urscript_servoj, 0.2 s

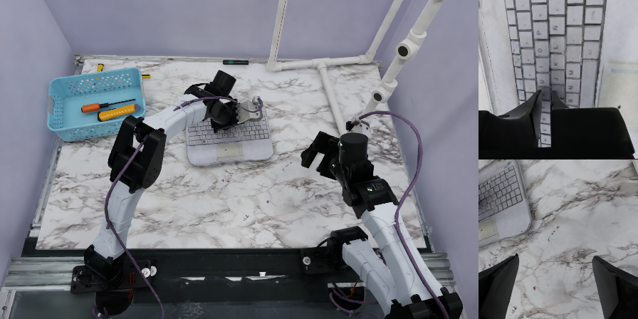R joints 7 37 32 -29 5 28, 242 -266 157, 82 3 -57, -21 -92 -34, 85. L joints -36 133 108 -35 14 50, 440 -30 44, 25 -48 -84, -96 -6 -26, 12. Camera -190 24 964, 48 -8 -87, -9 -100 4
servoj([0.1286, 0.6507, 0.5615, -0.5078, 0.0890, 0.4870]) # right
rq_move(7) # right
servoj([-0.6346, 2.3192, 1.8908, -0.6047, 0.2442, 0.8741]) # left
rq_move(221) # left

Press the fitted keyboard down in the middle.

servoj([0.2182, 0.8705, 0.6349, -0.4193, 0.1515, 0.4993]) # right
rq_move(34) # right
servoj([-0.6250, 2.3236, 1.9497, -0.6844, 0.2629, 0.8828]) # left
rq_move(220) # left
